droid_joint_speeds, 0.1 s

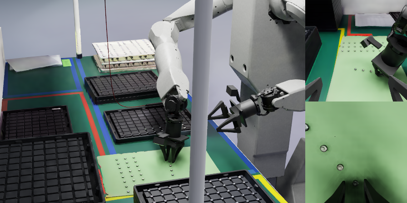R joints -62 -11 102 84 -118 -43 -52, 463 176 17, 13 13 -98, 68 -73 0, 26. L joints -50 4 9 -140 8 19 5, 334 270 190, 95 -2 -32, -2 -100 0, 89. Camera 916 1650 891, -23 -89 -39, -97 25 0

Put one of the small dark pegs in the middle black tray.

[-0.04, -0.03, -0.03, 0.08, -0.10, 0.00, -0.11, 0.70, 0.00, 0.00, 0.00, 0.00, 0.00, 0.00, 0.00, 0.01]
